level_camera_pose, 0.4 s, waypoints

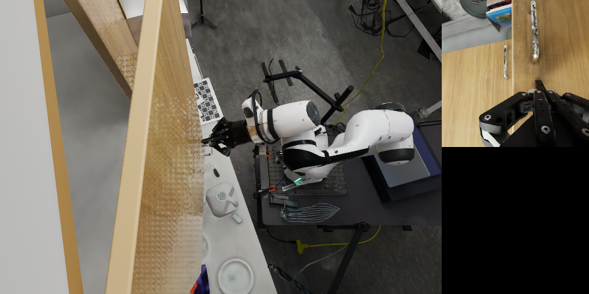R -48 793 300, -85 53 -3, 1 -3 -100, 0. Camera 1474, 0 94 33, 100 0 0
R488698325415553497501497400000

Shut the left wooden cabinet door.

R466697323414552497504500400000
